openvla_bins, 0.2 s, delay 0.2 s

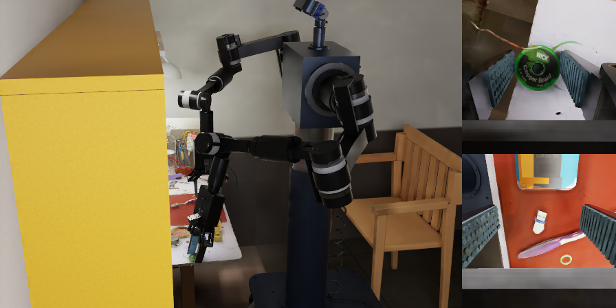R -83 146 1988, 0 94 35, -99 6 -14, 76. L -107 301 1651, -26 94 20, -44 -31 85, 46. Camera 866, 0 -94 -34

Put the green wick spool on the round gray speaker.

128 128 128 128 128 128 238 128 119 125 128 128 128 120
